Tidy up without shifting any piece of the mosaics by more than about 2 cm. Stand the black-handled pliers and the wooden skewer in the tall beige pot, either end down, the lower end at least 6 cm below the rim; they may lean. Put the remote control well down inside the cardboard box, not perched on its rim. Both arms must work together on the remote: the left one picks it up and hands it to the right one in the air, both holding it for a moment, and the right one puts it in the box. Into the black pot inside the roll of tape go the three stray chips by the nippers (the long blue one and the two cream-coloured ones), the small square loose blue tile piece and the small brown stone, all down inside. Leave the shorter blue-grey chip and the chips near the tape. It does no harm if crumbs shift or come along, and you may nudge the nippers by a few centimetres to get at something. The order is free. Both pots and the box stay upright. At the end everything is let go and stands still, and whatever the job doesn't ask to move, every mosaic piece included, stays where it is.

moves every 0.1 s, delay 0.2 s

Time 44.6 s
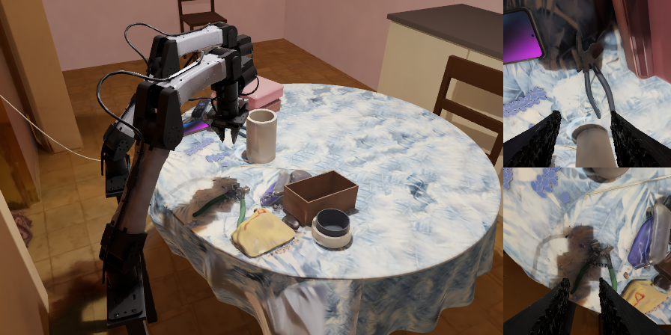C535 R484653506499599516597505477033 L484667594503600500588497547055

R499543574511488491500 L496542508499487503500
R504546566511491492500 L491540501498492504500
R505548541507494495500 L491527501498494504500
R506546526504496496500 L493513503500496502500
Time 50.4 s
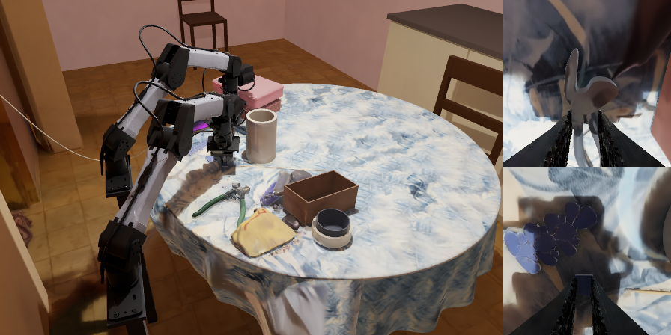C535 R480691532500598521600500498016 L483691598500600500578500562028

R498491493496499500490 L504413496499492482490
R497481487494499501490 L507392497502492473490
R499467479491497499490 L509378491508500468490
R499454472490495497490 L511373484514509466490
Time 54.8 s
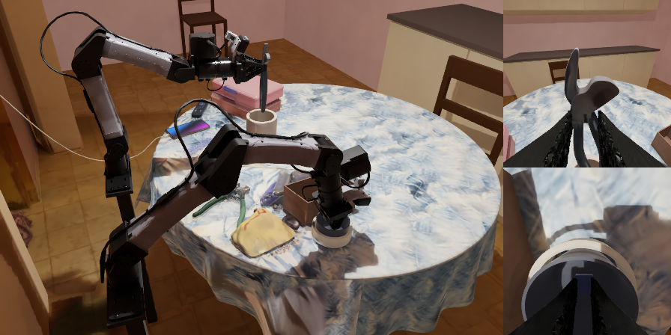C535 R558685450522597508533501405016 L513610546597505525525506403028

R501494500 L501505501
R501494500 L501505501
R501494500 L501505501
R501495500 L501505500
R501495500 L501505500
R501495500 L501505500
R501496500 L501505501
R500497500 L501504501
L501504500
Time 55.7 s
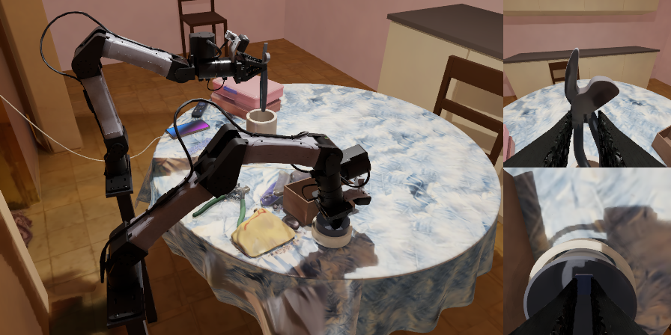C535 R558684450523597508533501405016 L513610546597505525525506403028

L501503500
L500502500
hold
hold
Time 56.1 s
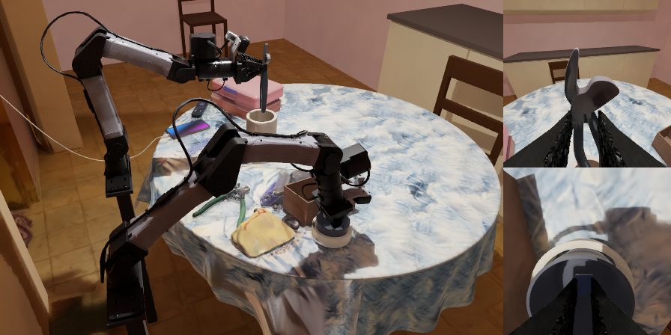C535 R558684450523597508533501405016 L513611546597505525525506403028

R500501500500500500514 L501507501
R500501500500500500511 L502513502500500499490
R500501500500500500509 L502520502
L501526501
R494492498499500503500 L499536500
R488483496498500506500 L498541500
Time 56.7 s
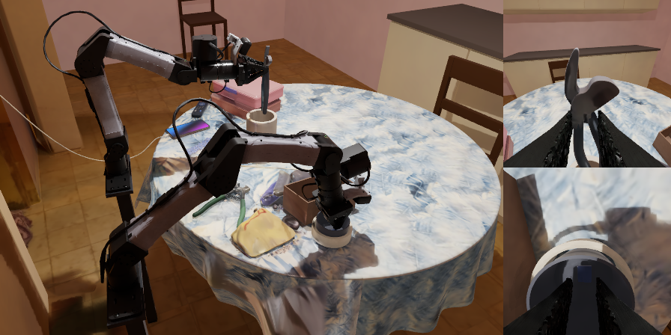C535 R558684450523597509533501405027 L515614547597505525525506403028

R489472496498498505500 L498547500500500500490
R492467497498497503500 L497548500500500501490
R490469497496491503500 L497548500500500502490
R486471497495484503500 L496548500499500503490
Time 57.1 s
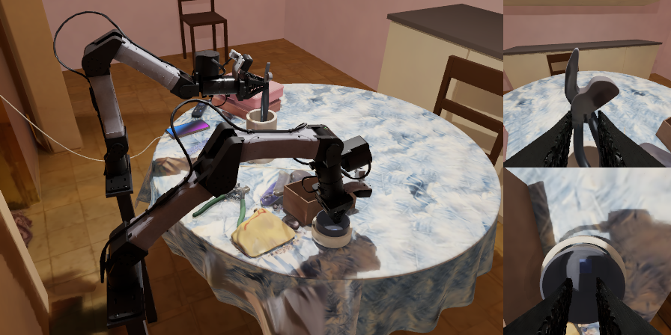C535 R558675450524597509533501406027 L515630547596510525525506403028

R475478498492474504500 L496542500499500504490
R466487498489466507500 L495537500499500504490
R454491505487458508500 L495522500
R448490514486452508500 L494512500
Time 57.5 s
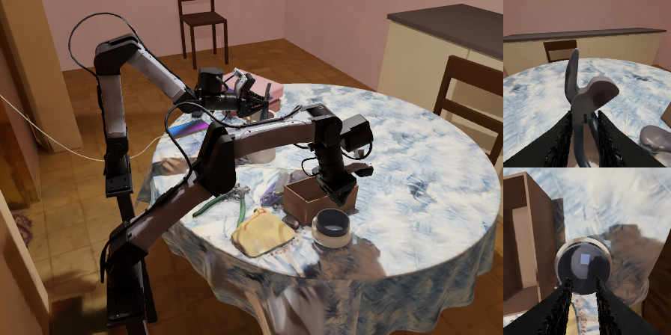C535 R555664449524597509549496413027 L515644547595517525524506403028

R442496521487447508504 L494506500
R443501525487445508500 L494505500
R444510523488445508500 L493507499500500500514
R448515521489445507500 L493508499500500500508
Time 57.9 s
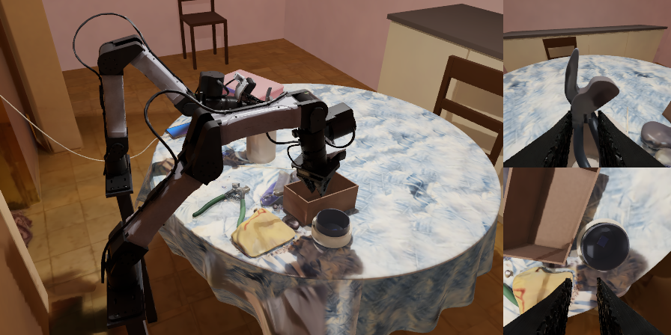C535 R538659457514599508587491451030 L515645547595517525524506403028

R449519521490445506500 L494507500500500500515
R452519523492445504500 L496505500500500501506
R456521525494447501500 L497507500500500503512
R458523526496449500500 L497509500499500504509
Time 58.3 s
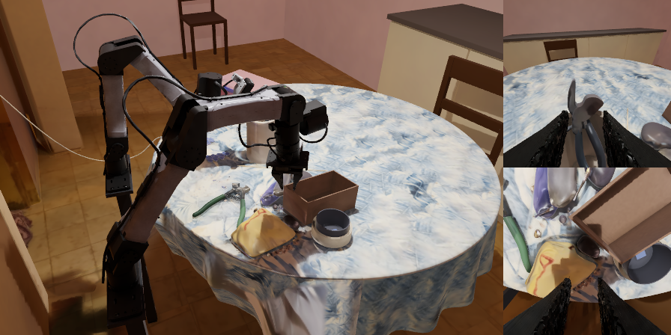C535 R520663464504600504600496502030 L514644547596513525525506403045

R467526524497457499500 L498509500499500504528
R475528522498465499500 L498508500499500503524
R486535514499476499500 L498507500499500503512
R491541507498484500500 L499506500499500503500
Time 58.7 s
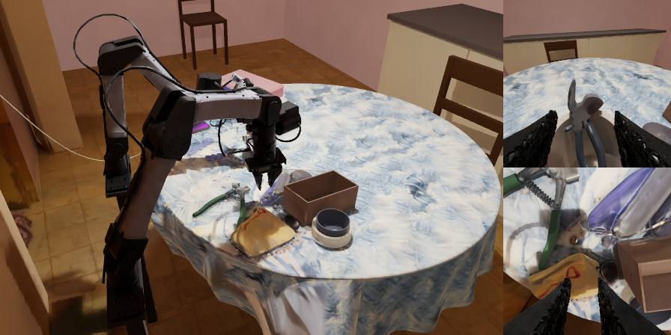C535 R509669471503600503592496540030 L514645546596514525525506403074

R494541500498490501500 L488504497499500504500
R494538498497494502500 L476502494498500505500
R495528499497495502500 L463500493496500505500
R496520500498496502500 L458496494495499505500
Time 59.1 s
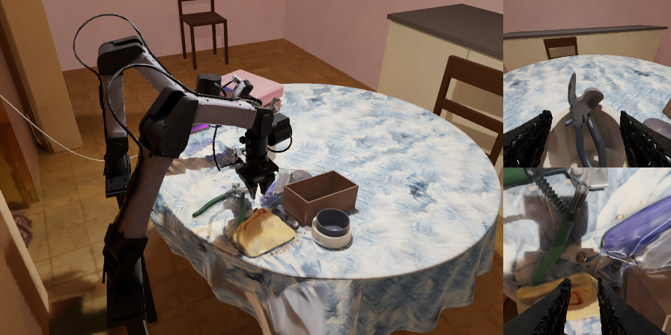C535 R506680471502600503587497550030 L509648546595519525525506403074

R496515500497496503500 L459501509490494508500
R495515498497497503500 L462509522485490512500
R494515497496497504500 L462514546481482517500
R494515497496497504500 L460518560478477521500
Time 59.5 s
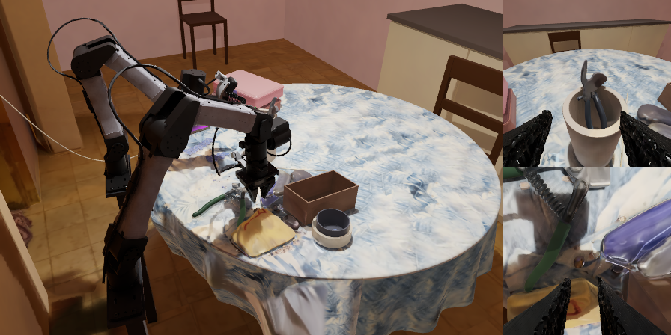C535 R507680472503600504586495550030 L497644549592524531531504405074

R493515497496498504500 L460517569476474523500
R494515497496499504500 L460515570476473524500
R495513496497499504500 L458521569474473525491
R497508496498500502500 L457533567472473527491
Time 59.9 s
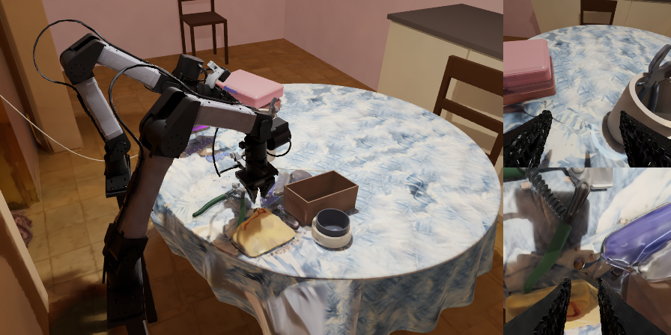C535 R506682472502600503585497552030 L484646573574547548556496417074

R498502497 L453539565470473527494
L451538564470473525500
R501498500 L452534564471474521500
R501498500 L451533564473474518500
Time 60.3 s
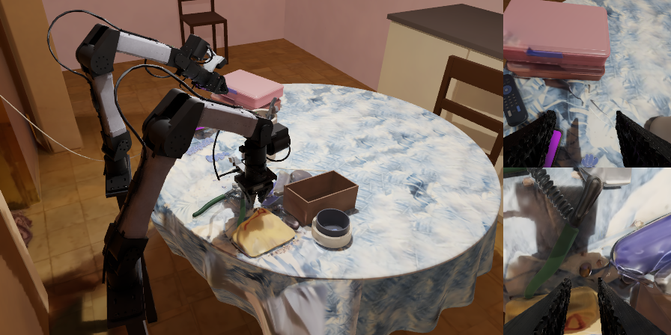C535 R505684471500600501585500553030 L472653599546574550578493438065

R501498500 L455533566477474514500
R501498500 L458533568480474510500
R501498500 L467533566486477505500
L474533563491480502500
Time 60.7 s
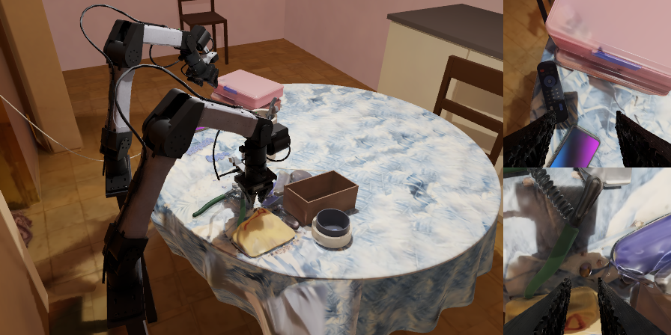C535 R505684471500600501585500553030 L457662629522588542593493465065

L483539540494486501500
L491543522495490501500
L495546503494494503500
L498546498495496503500
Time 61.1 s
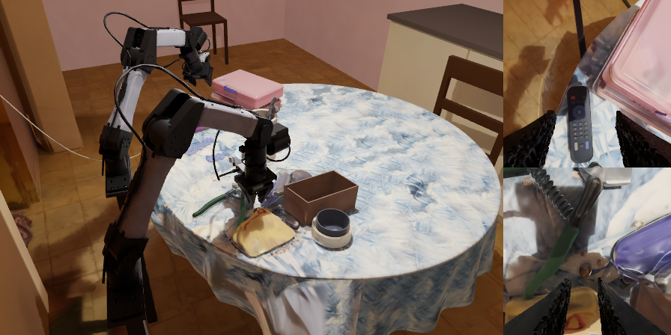C535 R505684471500600501585500553030 L451670642517590540597492477065

L499538497496496502500
L500528499497496502500
L501517503499497501500
L501513504500497501500
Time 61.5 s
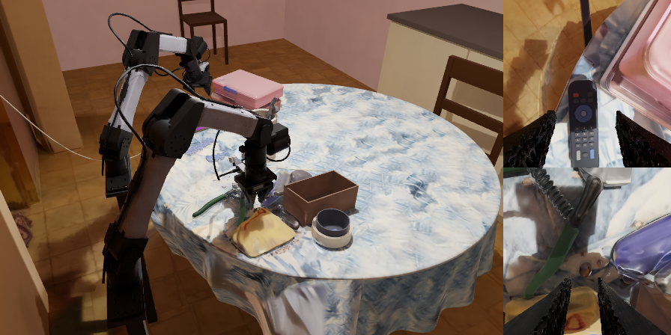C535 R505684471500600501585500553030 L451678641515592536597493479065

L501513503499497501500
L501514503499497501500
L501512502499497501500
L501507501
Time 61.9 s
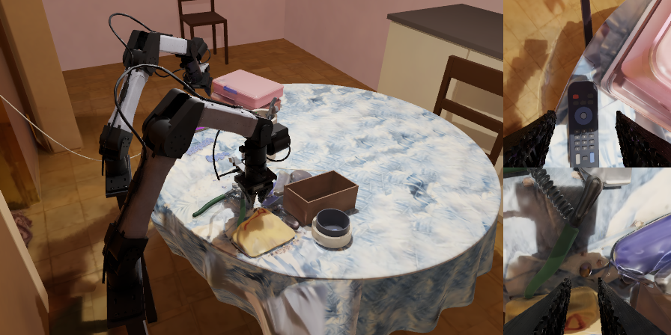C535 R505684471500600501585500553030 L451680641514592537598493480065

L502501501
L502497502
L501498501
L501498501
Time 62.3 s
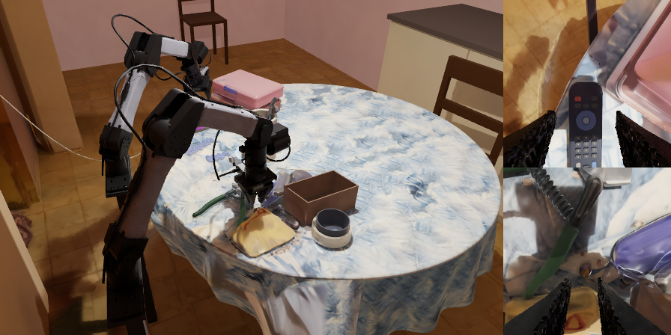C535 R505684471500600501585500553030 L450682642513592536598493482065

L501498500
L501498500
L500498500
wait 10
R502505501 L501501502
R503511502501500499500 L502503504502501500500
R502516502 L502508504
R501521501500499500500 L501514503
R499523499 L499521500
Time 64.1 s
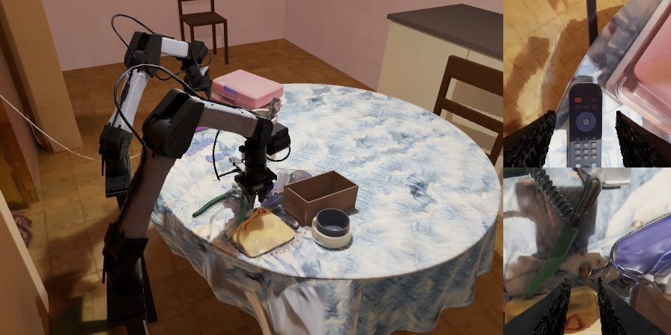C535 R506685472501600502585498553030 L451682643514591539598493482065

R497524497 L498527496498501501500
R497523497 L497526495497501502500
R497521497498500502500 L498524496497501502500
R498518498 L498521496497501502500
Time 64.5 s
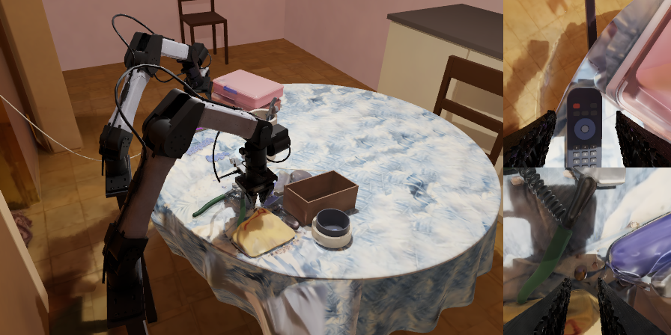C535 R506686472502600502585497553030 L451685643514591539598493482065

R498518498 L498520495497501502500
R497518497498500502500 L498519494496501502500
R497518497498500502500 L498518494496501502500
R497517497498500503495 L497518495496501502500
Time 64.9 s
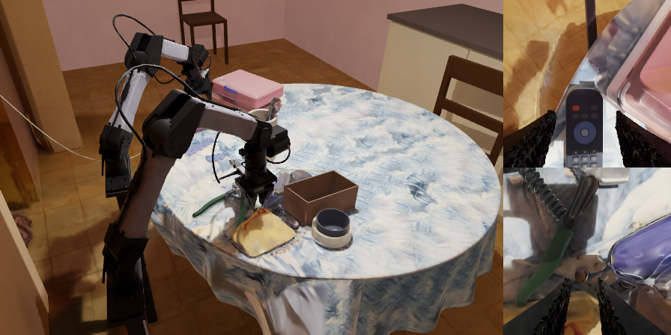C535 R506687472502600503585497553030 L451685643514591539598492482065

R498514498498500502495 L498517495496501502500
R498508499499500501491 L498515495497501502500
R499502499500499500491 L499509496
R500499499500500500491 L499504497
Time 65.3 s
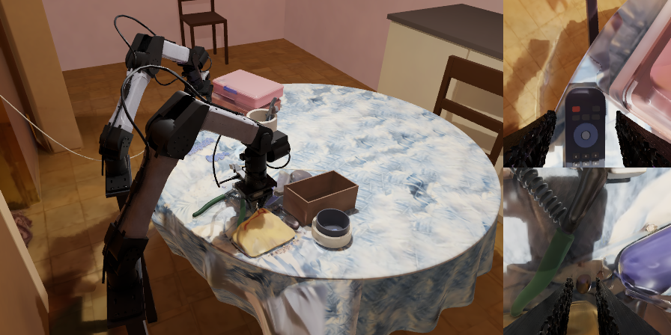C535 R505691471500600501585500553023 L451689643513592537598493482065

R500498500500500500491
R500498501500499500493
R500498500500500500494
R500498500500500500495
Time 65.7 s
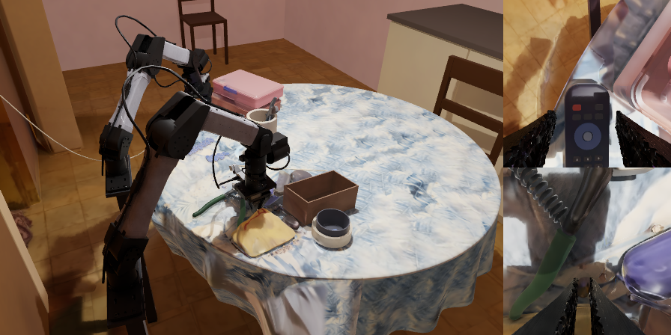C535 R505691471500600501585500553014 L450690642513592536598494482065

R500498500500500500495
R500498500500500500506 L500499501500500500495
L500499501500500500495
L500498501500500500491
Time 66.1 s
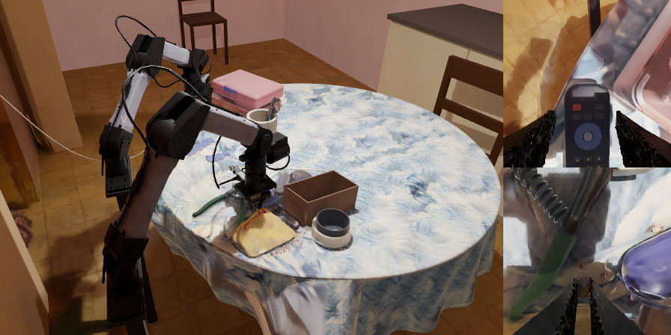C535 R505691471500600501585500553014 L450690642513592536598494482062

L500498501500500500491
L500499500500500500491
L500499500500500500491
L500499500500500500491
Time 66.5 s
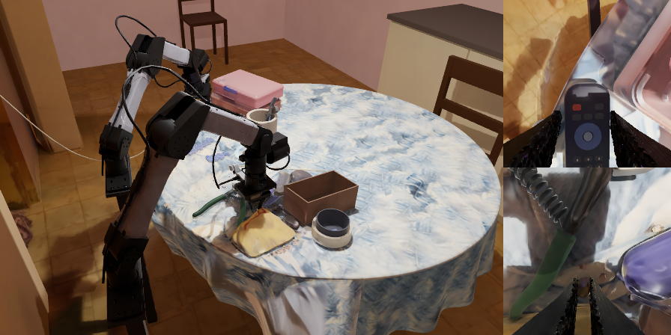C535 R505691471500600501585500553014 L450690642513592536598494481051

L500499501500500500491
L500499500500500500491
L500498500500500500495
L500499500500500500495
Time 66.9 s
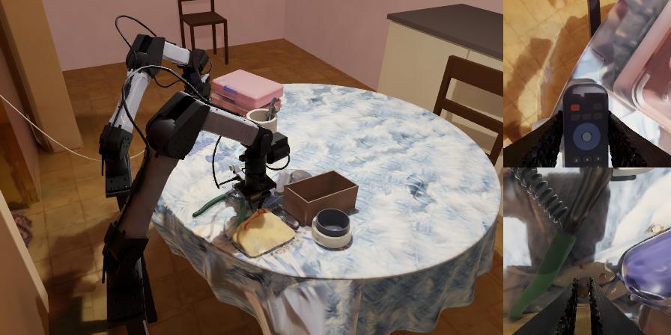C535 R505691471500600501585500553014 L450690642513592536598494481046

L500499500500500500495
L500499500500500500506
hold
hold
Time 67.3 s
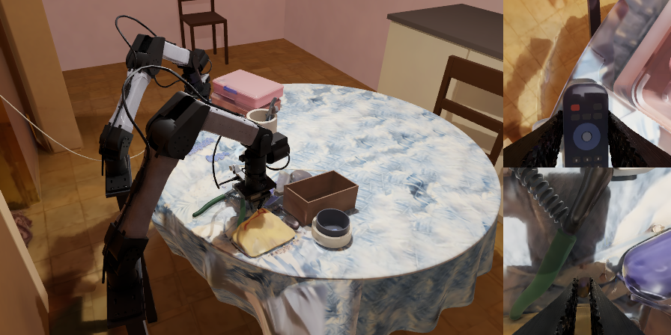C535 R505691471500600501585500553014 L450690642513592536598494481046

hold
R501499501
R495487496498500502500
R490475492496501505500
R493455493498506503500 L496489493
R497440495500510501500 L492479486498500500500
R505436494503519498500 L492464474497501499500
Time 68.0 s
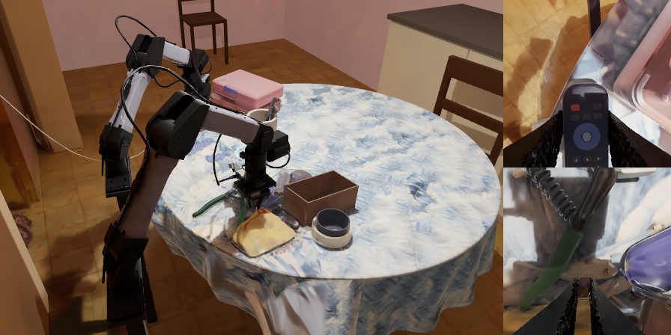C535 R504687470497600498585504552014 L450690642513592536598494481046

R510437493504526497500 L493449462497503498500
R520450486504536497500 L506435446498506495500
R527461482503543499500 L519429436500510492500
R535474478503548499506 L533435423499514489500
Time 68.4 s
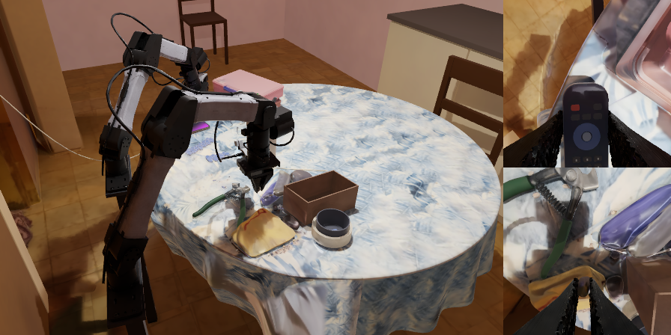C535 R510666470503600503596497528010 L448680632512593534598494480046

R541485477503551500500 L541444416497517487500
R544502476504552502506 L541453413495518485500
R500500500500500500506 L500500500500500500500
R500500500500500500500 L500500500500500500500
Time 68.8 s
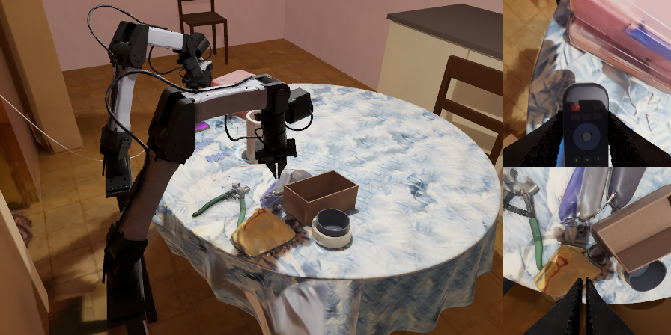C535 R523657464509599507599492485005 L460664612525592531592487464046

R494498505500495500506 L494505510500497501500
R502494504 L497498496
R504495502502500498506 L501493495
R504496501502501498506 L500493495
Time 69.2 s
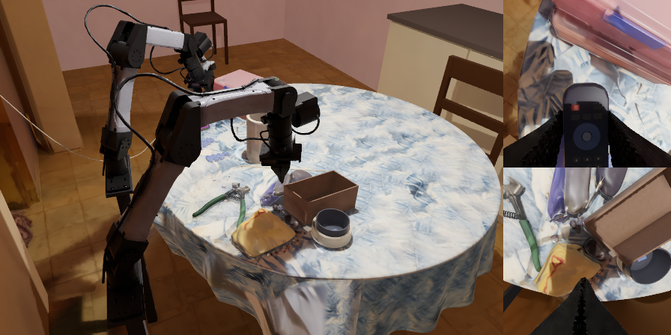C535 R522658464508600505599493486000 L459666613524592531593487465046

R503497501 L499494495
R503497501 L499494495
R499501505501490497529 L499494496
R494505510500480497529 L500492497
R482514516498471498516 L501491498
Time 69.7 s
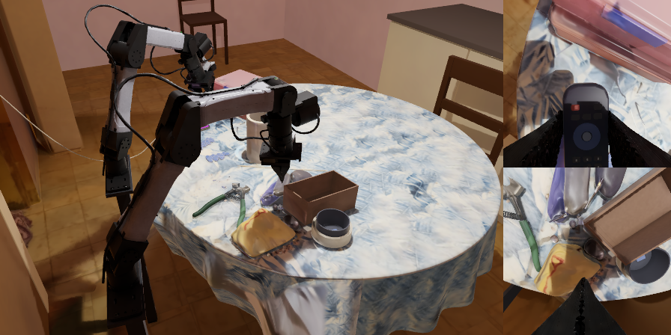C535 R522658464507600505599493488020 L459666612524592530593487465046

R473520520497465498500 L501493499
R471528524498466498500 L501497499
R475533523499470498500
R488538515500480497500 L500502500
